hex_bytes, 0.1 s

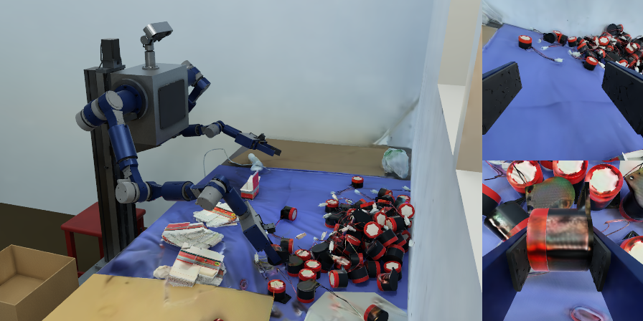R 101 786 1310, 53 84 13, 16 5 -99, 40. L 151 715 2067, 84 27 -48, -41 -27 -87, 76. Camera 868, 0 34 94, 100 0 0

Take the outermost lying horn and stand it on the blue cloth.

88671B7B68408668899837EB93E89D7577916CE234
